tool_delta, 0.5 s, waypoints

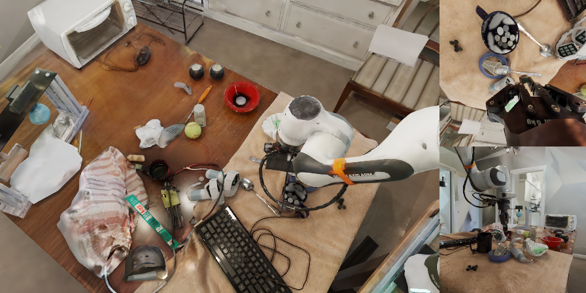R 206 919 433, 3 100 8, -98 2 18, 19. Camera 1046, 0 89 46, 100 0 0

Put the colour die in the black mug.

R587448480497508475481
